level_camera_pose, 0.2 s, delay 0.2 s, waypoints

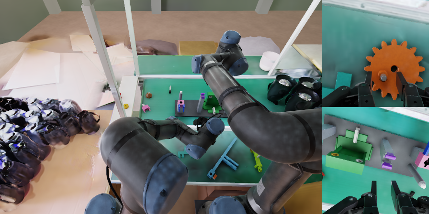R 284 631 727, -4 98 18, -97 0 -24, 22. L 214 870 461, -5 96 26, 99 1 17, 36. Camera 914, -1 76 65, 100 1 0
R571658432496598518403500476022 L553718365495596526599501517036

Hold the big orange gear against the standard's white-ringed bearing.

R571658432495598518403500475022 L553721366494596526599501517036
